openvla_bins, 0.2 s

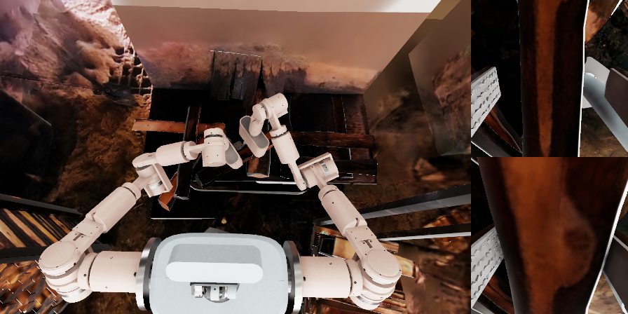R 64 -31 1124, -4 35 94, 55 79 -27, 67. L -10 -1 1063, 17 21 96, 54 80 -27, 82. Camera 1238, 1 -32 -95

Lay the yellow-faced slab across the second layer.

128 128 128 128 128 128 80 124 123 107 128 128 128 255
